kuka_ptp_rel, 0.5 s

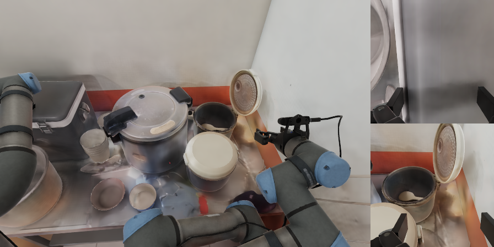R joints 14 -150 126 -89 -34 -67, 376 -358 451, 86 0 -52, 2 -100 3, 88. L joints 114 -70 67 -101 -95 -68, 596 681 362, 26 0 -97, 97 1 26, 87. Camera -81 -9 999, 68 -5 -73, -5 -100 1

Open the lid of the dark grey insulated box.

L: PTP_REL {A1 -0.31, A2 1.26, A3 -2.85, A4 1.48, A5 -0.01, A6 -0.33}
L: GRIP(87.1)
